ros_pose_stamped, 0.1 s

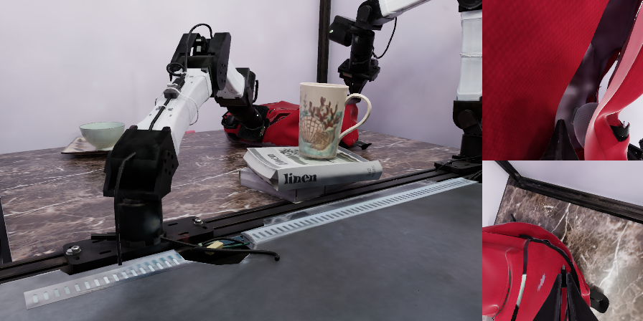R 370 -379 140, 38 -30 -88, -88 -40 -24, 9. L 468 -122 28, 41 -72 -56, 24 -51 83, 0. Camera -552 563 269, 83 -49 -25, -51 -86 -1
right_pose: {position: {x: 0.3698, y: -0.3786, z: 0.1398}, orientation: {x: 0.799, y: -0.547, z: 0.249, w: 0.017}}
right_gripper: {position: 0.0089}
left_pose: {position: {x: 0.4683, y: -0.1222, z: 0.0284}, orientation: {x: 0.859, y: 0.206, z: 0.130, w: 0.450}}
left_gripper: {position: 0.0000}

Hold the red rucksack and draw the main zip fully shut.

right_pose: {position: {x: 0.3727, y: -0.3872, z: 0.1411}, orientation: {x: 0.849, y: -0.485, z: 0.208, w: -0.045}}
right_gripper: {position: 0.0000}
left_pose: {position: {x: 0.4728, y: -0.1091, z: 0.0169}, orientation: {x: 0.866, y: 0.220, z: 0.128, w: 0.430}}
